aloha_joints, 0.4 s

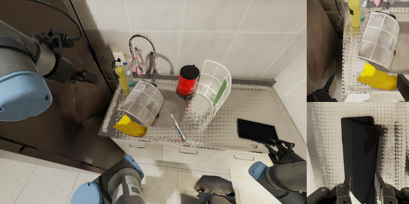R joints -133 -120 -148 43 124 66, 339 -553 55, 81 2 -59, -59 11 -80, 38. L joints -46 -55 -110 -84 71 40, 378 325 411, 47 0 -88, 0 -100 0, 88. Camera 77 5 745, 56 11 -82, 12 -99 -5
[-0.796, -0.954, -1.927, -1.466, 1.239, 0.704, 1.00, -2.329, -2.092, -2.590, 0.748, 2.168, 1.155, 0.44]

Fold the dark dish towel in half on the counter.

[-0.796, -0.954, -1.927, -1.466, 1.239, 0.704, 1.00, -2.341, -1.670, -2.562, 0.133, 2.131, 1.073, 0.43]
